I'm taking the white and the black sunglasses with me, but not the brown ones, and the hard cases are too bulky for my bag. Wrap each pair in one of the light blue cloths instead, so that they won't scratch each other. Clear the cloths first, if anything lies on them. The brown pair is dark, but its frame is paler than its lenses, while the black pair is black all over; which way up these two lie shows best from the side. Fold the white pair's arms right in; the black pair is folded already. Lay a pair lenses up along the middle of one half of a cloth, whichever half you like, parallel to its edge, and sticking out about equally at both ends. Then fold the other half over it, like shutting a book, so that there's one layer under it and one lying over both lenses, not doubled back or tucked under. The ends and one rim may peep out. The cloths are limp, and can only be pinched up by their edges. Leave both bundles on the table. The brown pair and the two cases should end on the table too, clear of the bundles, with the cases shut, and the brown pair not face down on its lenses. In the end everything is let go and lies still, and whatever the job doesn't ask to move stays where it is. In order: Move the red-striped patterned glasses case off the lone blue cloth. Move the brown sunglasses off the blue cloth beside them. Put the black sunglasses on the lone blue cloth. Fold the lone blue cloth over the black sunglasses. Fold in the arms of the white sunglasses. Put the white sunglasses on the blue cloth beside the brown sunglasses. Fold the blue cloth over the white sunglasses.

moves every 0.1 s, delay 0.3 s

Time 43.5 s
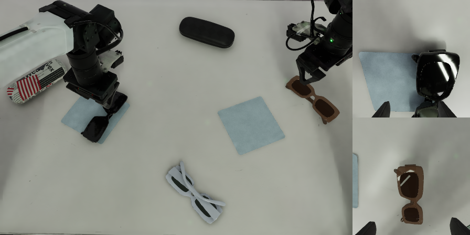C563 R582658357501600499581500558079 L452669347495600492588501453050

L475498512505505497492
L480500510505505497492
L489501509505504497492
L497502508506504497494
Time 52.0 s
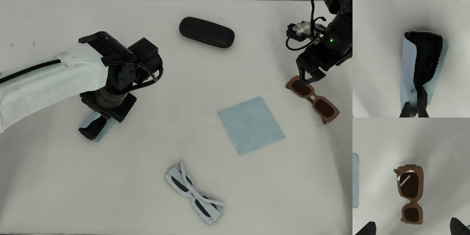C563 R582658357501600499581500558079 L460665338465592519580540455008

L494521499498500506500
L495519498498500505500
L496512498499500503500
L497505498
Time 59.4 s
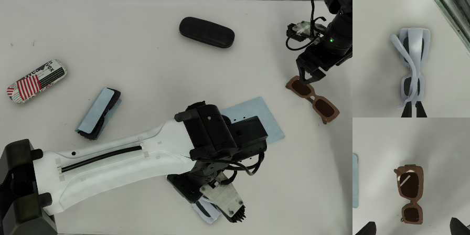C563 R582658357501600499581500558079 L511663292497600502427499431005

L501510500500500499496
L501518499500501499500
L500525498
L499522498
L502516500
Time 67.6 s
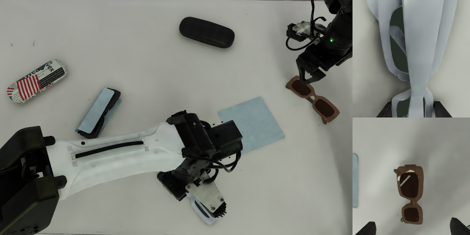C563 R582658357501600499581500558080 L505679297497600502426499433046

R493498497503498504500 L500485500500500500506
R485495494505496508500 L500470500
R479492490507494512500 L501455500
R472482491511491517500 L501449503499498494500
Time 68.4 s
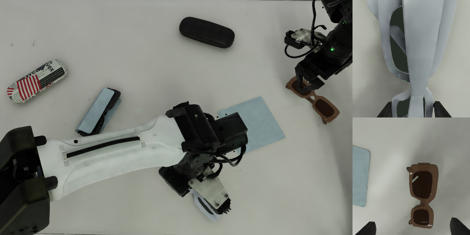C563 R578658352490599502579507561080 L507670297499600502426501432046

R451480492516485526500 L502483513489490474500
R451479491516485526500 L509484512489491472500
R451476492517485527500 L513481512490491470500
R451474492518485527500 L515478513490490469500
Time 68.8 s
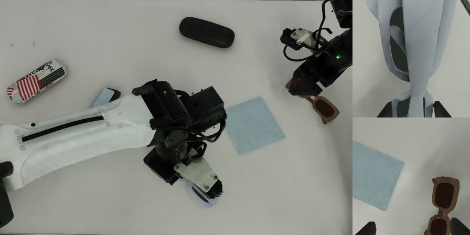C563 R569653347468594511570516570080 L501664301513599494434504425046

R451474491518485527500 L515476513490490468500
R451473491518485527500 L515475514490490468500
R451472490518485528500 L515474515490490468500
R452471490518485528500 L514473515490490468500
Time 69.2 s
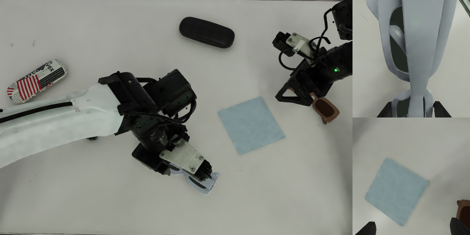C563 R559650342448584516559521578080 L501664305535593487443510418046

R453470489518485528500 L514472515490490468500
R453469489518485528500 L513470515490490467500
R453468488517486529500 L513469515491490467500
R454467487517486529496 L512467515491491467500
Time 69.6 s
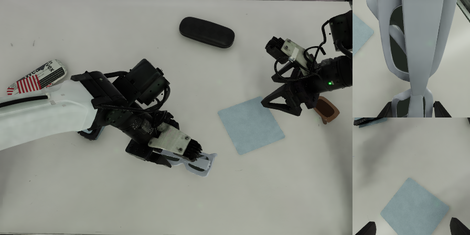C563 R548647337429568519545522587080 L500662309556581484456513411046

R455465486517486529500 L512465516491491467500
R456463486517486529500 L511463517492491466500
R457462486517485529500 L510462517492491466500
R458462485517485529500 L508462517493492466500
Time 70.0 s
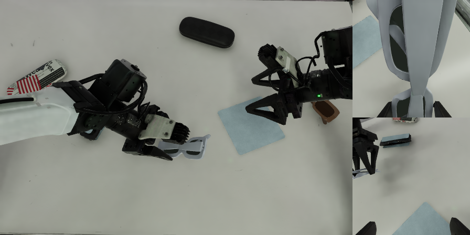C563 R538644333415549517530521593077 L501661313575565485471512405046

R461466485516486527500 L508461517494493468500
R470475487512488522500 L507467513496496474500
R475480487510490518500 L505476510496497478500
R480480488509491516500 L502483507495497481500
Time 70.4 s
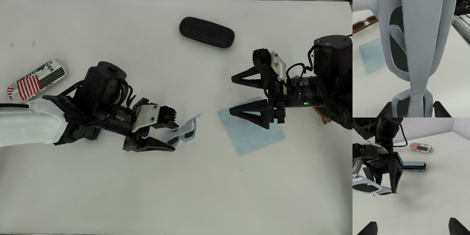C563 R527636329404525512516513598077 L501656318590543491486509401046

R481482488509492514500 L500488505495497484500
R483487487507492512500 L498489505496497486500
R486491488506493510500 L498488505497498487500
R490493489504495508500 L498489504499499490500
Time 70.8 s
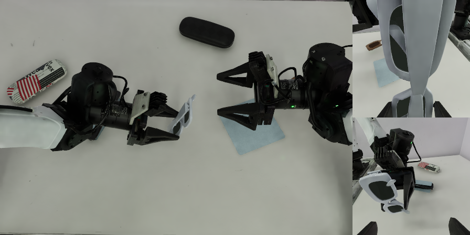C563 R521633327401510507508507599077 L503652321596527494492507401046

R494496491503496506500 L497491505498498489500
R496498492501497504500 L496493506496497487500
R497500493501497502500 L495494507495496485500
R497502493 L495495507495496487500
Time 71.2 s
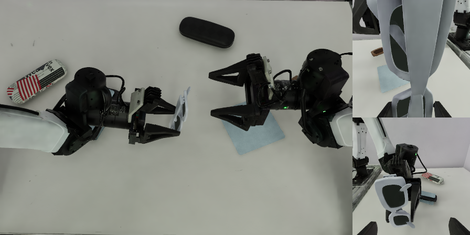C563 R518630326400502504504503600077 L503650322598518496495505400046

R497503493 L495491505498497490500
R497504494 L496488503500497492500
R498504496 L496490503501498494500
R499502499 L496495503501498496500
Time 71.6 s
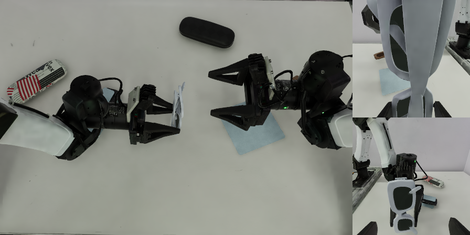C563 R518629325400501503503501600077 L503651324600509498498499400046

L496498503500498497500
L496500502
L497502501
hold
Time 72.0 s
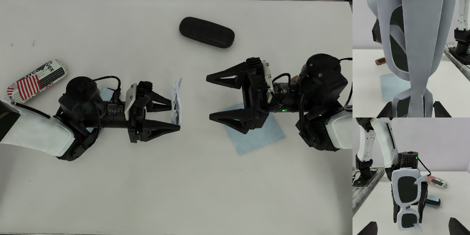C563 R518630324400501501501502600077 L503648324600505499499500400046

hold
hold
hold
hold
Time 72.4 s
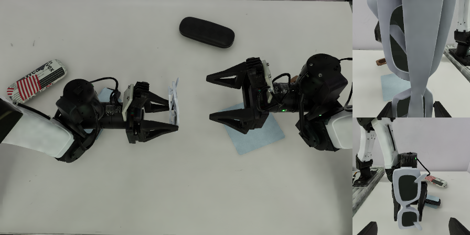C563 R518630324400501501501502600077 L502648324600504499499500400046

hold
R486500497
R475500495
R468500494
R470499500
R476498508500504500500
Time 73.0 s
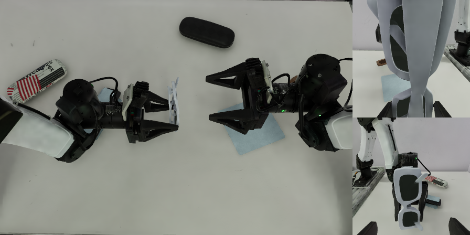C563 R515631322400501499499502600077 L502648324600503500500500400046

R481497511500505500500
R483498510500504500500
R486499508499504500500
R488499508499503500500
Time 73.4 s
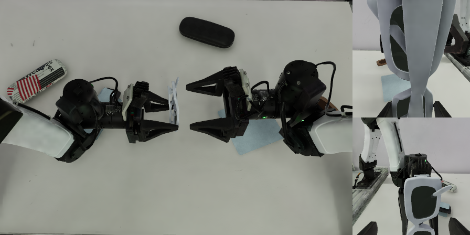C563 R507631319400501498498502600077 L502648324600503500500500400046

R489499508499503500500
R488498508
R488498507
R490498506
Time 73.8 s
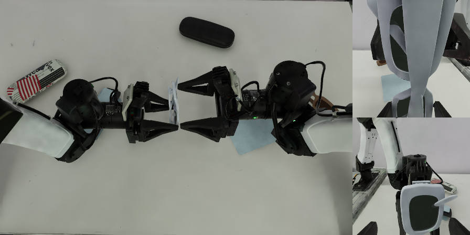C563 R503631320400501499499502600077 L502648324600504500500500400046

R494498507
R496498507
R497498507500502500495
R497498507500502500495
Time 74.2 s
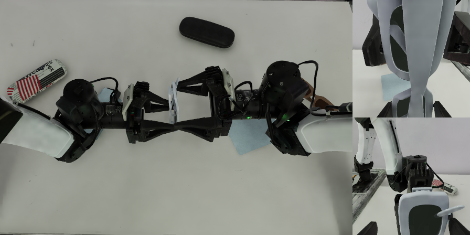C563 R501631320400501499499502600077 L502648324600504500500500400046

R497498507500502500492
R498498506500502500492
R499499503500501500492
R500500501500501500492
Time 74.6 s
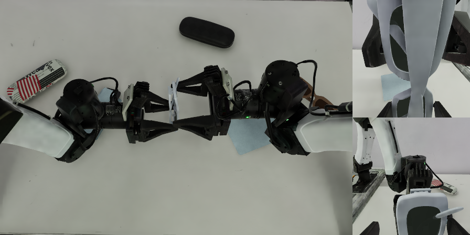C563 R500631321400501500500502600070 L502648324600504500500500400046

R500500500500500500492
R500499500500500500492
R500499500500500500492
R500499500500500500492
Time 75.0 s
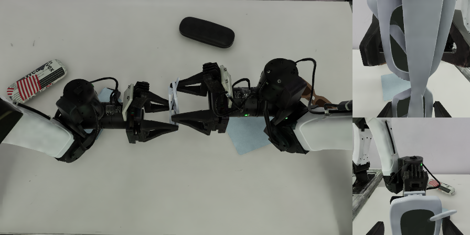C563 R500631322400501501501502600058 L502648324600504500500500400046

R500500499500499500492
R500499498500499500492
R500500497500498500492
R500500497500498500492
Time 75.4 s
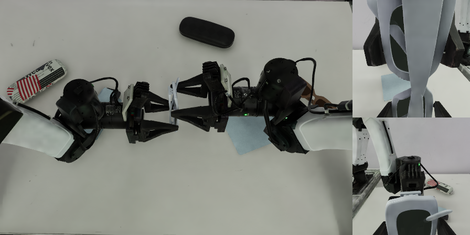C563 R500631322400501503503502600048 L502648324600504500500500400046

R500500497500498500495
R500500497500498500495
R500500497500498500506
R500500497
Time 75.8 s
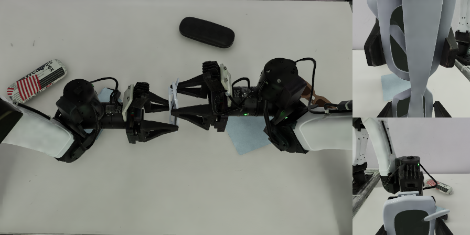C563 R500631322400501503503502600046 L502648324600504500500500400046

R500500497
R500500497
R500500497
R500500497
R500500497
R500500497
R500500497
R500500497
R500500497
R500500498
R500500498
R500500498 L500499501500500500527
R500500498 L500499501500500500527
L500499501501500500519
R500500509500506500500
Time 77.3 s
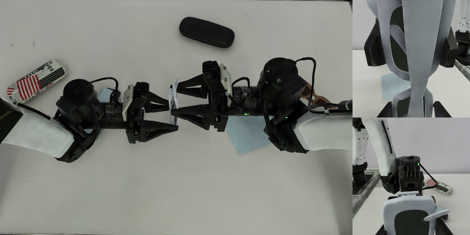C563 R500631322400501501501503600046 L502648324600504499499500400052

R500500509500507500500
R500500509500506500500
R500500509500506500500
R500500507500505500500
R500500506500504500500
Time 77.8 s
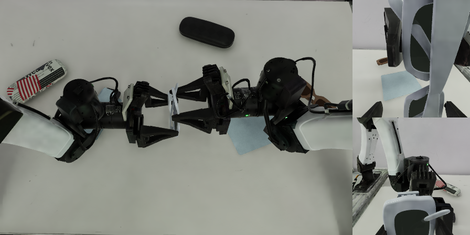C563 R500631320400501496496503600046 L502648324600504500500499400071

R500500503
R512501502500502499500 L486496499
R524501501499502498500 L471493500
R535502500498502497500 L458490500
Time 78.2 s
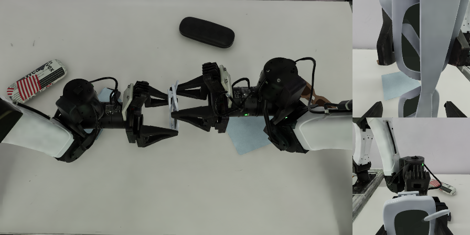C563 R500631322400501500500503600046 L502649324600504500500499400071

R534497500 L463485496
R528492502500503496500 L465480492503501500500
R520494500498503493500 L464481488503501502500
R518501499496504490500 L458485488501500504500
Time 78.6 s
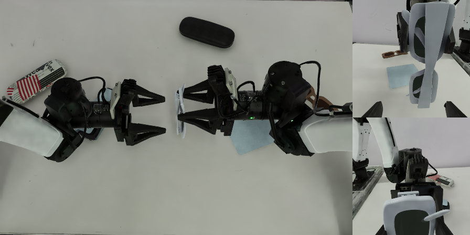C563 R506634323400505505505508600046 L491650328600507505505496400071

R520506502493506487500 L454491492500496508500
R521511504492508485500 L454498493497494512500
R522514506491509485500 L459505489495494513500
R522512507492509485500 L459509489494493515500
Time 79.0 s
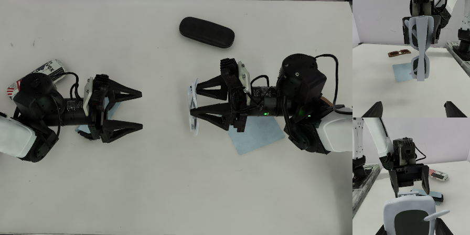C563 R510632323401512508509511599046 L479644328599509509509500400071

R521510507492509485500 L457514489492492516500
R520506508494508486500 L459518489491492516500
R520502510494508487500 L457518490491491516506
R520500510494508487500 L456520489490490517506
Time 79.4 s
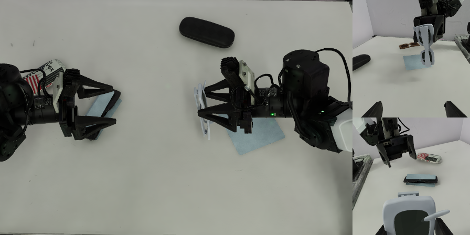C563 R514639325405528515521520596046 L466642328596520519519501402071

R520500509495508487500 L458521488490490516500
R520500508494508487500 L456519488490490516500
R520500508494508486500 L456517489490490516500
R520498509494508487500 L458515490491491515500
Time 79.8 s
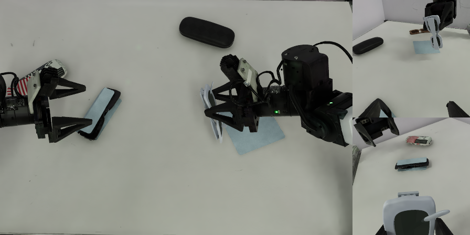C563 R518642328412543520533525591046 L453643328589534530531500405077

R521499509494508487500 L458510492492491515500
R522500508494508487500 L458505494494491516500
R521500507494508487500 L460503495495491515500
R522502508492509485500 L474502495496495510500
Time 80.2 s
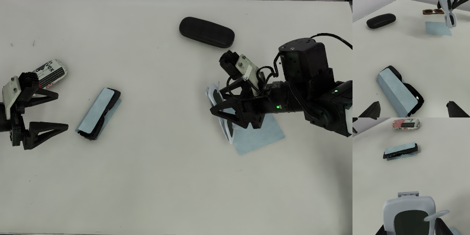C563 R522645330421557523544527585046 L439647326579549537543498410077

R524505509490510484500 L489501494497499506500
R527509510488512482500 L499500495498501502500
R529516509485513480500 L501497498
R531521507483515479500 L502495500
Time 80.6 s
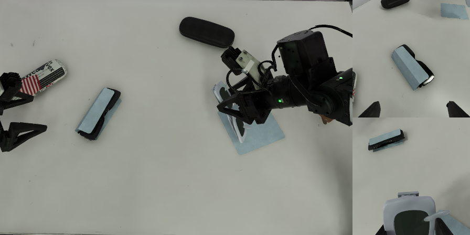C563 R526646333432568526555525580046 L429648326569560541550500414077

R532521506482515478500 L502494500
R533519506482516479500 L502494501
R533518505482516479500 L502494501
R534518504482516479500 L502496500
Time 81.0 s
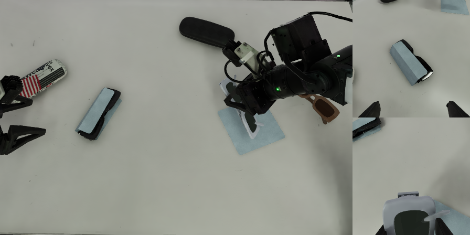C563 R532650338450583525569521569046 L429649325569561540550500414077

R534518502482516478500 L502497499
R528512499486512484500 L502498499
R527511498486511485500 L502499499
R526509496487511487500
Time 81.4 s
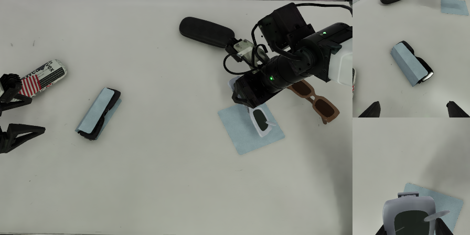C563 R538655342470594519581514557046 L429648325568561540550501414077

R524507500488511487500
R520506497490508490500
R519506495490507491500
R518504495491507492500
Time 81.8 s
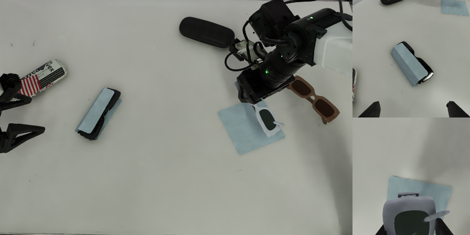C563 R542658344484598512588508548046 L429648325568561540550501414077

R517503498491507492500
R518505499491507492500
R518505498491507492500
R517504496492507493500
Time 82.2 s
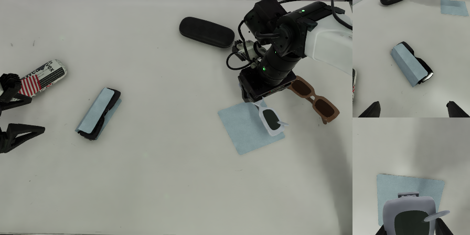C563 R545660345493599507590504543046 L429647325569560540550501413077

R515502494493505494500
R512500494494504496500
R510499494495503498500
R509499495496502499500
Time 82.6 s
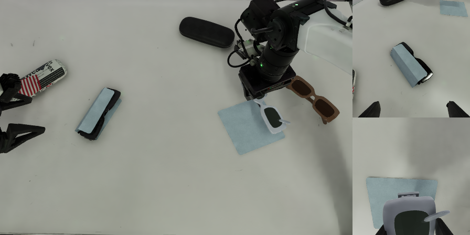C563 R547662346499600504592500539046 L429647325569560540550500413077

R509500495496502499500
R507500496496502499500
R504500496497501499500
R501500498
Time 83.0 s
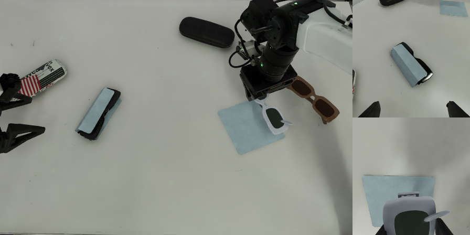C563 R548662346500600502593499537046 L429647325569560540550500413077

R499500498
hold
hold
hold
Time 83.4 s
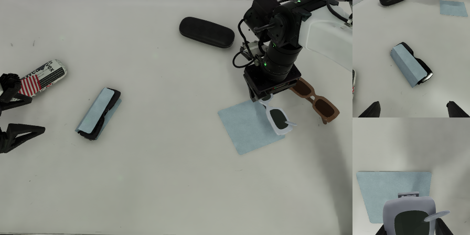C563 R550662345502600500593499536046 L429647325569560540550500413077

hold
R500513502
R501522503501501501500
R502530504
R502533502
R502524503
R501520503
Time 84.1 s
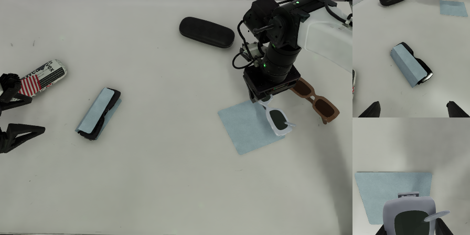C563 R550665345502600499593499536046 L429647325569560540550500413077

R500516503
R501517501
R501517500
R502518499
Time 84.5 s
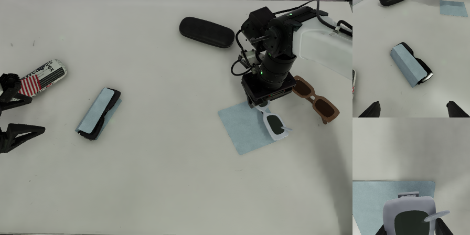C563 R550670346502600500593499536046 L429647325569560540550501413077

R502517499
R502517498
R502514498
R502511498
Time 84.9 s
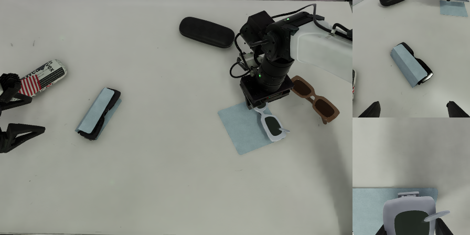C563 R550674346501600500593499536046 L429647325569560540550501413077

R502509499
R502507498
R502506498
R502504499
